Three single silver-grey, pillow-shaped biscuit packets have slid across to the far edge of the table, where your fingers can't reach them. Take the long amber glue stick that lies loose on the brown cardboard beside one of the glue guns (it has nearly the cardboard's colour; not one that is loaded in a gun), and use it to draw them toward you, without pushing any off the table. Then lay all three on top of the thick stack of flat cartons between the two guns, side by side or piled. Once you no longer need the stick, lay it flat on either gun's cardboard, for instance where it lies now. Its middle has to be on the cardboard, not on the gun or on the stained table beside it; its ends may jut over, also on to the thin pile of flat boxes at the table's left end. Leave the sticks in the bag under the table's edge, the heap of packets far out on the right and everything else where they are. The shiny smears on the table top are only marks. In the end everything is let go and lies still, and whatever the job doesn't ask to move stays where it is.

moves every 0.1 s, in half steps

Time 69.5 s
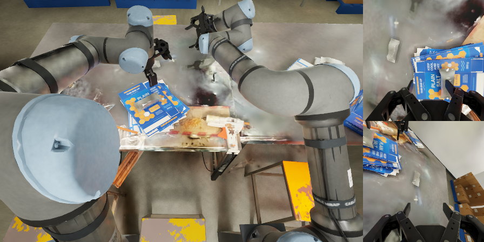C559 R509641457425561526477439576088 L464652399491598515551517416087

L485534721494530499500
L479548723493532498500
L475560716493534498500
L471572702495534496500
L469578683496532498500
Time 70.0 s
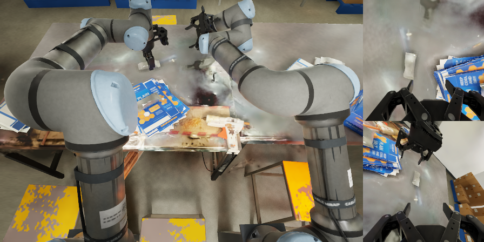C559 R509641457425561526477439576088 L462658429494599513538514409087

L468580658498530497500
L469576630498526497500
L474566601498522497500
L481550570499516498500
L487534543499510498500
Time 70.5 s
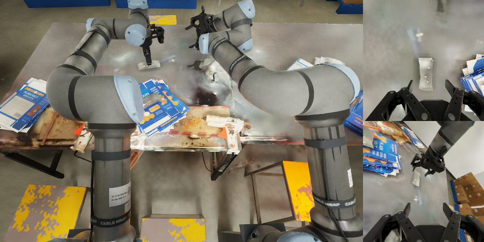C559 R509641457425561526477439576088 L457670451497599512524512404087

L493520523
L496510511
L498504507
hold
hold
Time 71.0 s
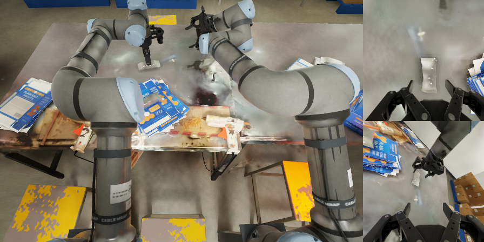C559 R509641457425561526477439576088 L457672453498599512522512403087

hold
hold
hold
hold
L500508497500500500489
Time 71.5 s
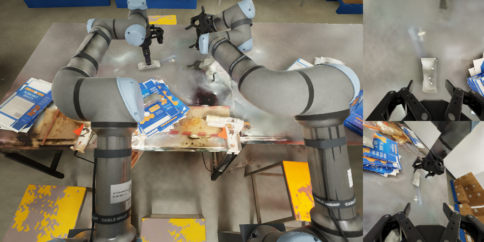C559 R509641457425561526477439576088 L457671453498599512522512403087

L500518497500500500489
L500528497500498500489
L502534499
L500538500
L500542500
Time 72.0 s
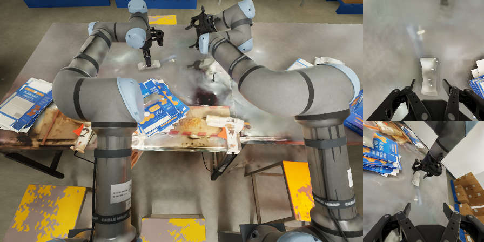C559 R509641457425561526477439576088 L457675453498599512523512403076

L500544497
L500544497
L500536497498498501460
L502530499500498500460
L500520500500498500460
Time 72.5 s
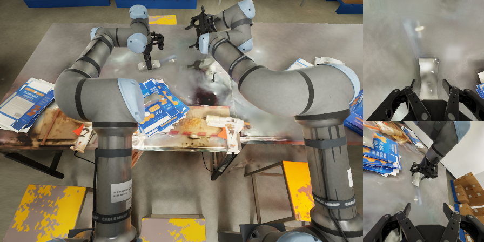C559 R509641457425561526477439576088 L457680453498599512524512404069

L500514500
L500508500500500500460
L502506499500500500460
L500506497498500501460
L500506497498500501460
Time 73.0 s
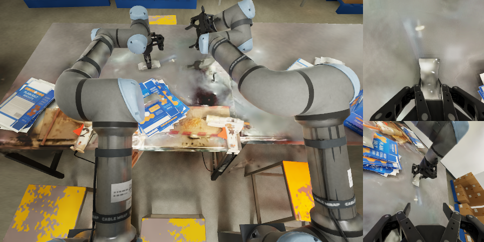C559 R509641457425561526477439576088 L457681453498599512524512404043

L500506497498500501460
L500506497
L500490497
L500474497
L499450483
L496428472
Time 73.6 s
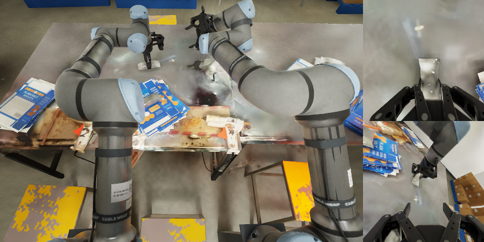C559 R509641457425561526477439576088 L456679452497599511524511404043

L494412456
L492410443
L492420443
L493430448
L494450462
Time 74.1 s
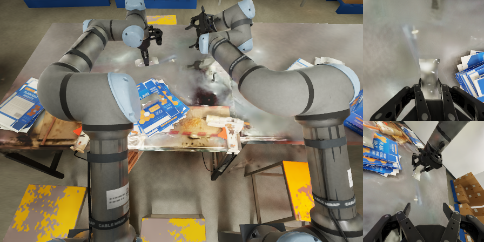C559 R509641457425561526477439576088 L456668445497599511524511404043

L496466475
L497478487
L498486494
L499490498
L499494498
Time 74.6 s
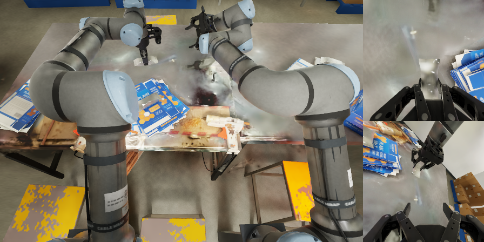C559 R509641457425561526477439576088 L455665442497599511524511404043

L500496500
hold
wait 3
L501500494
L499494478500494500490
L498484451500486500490
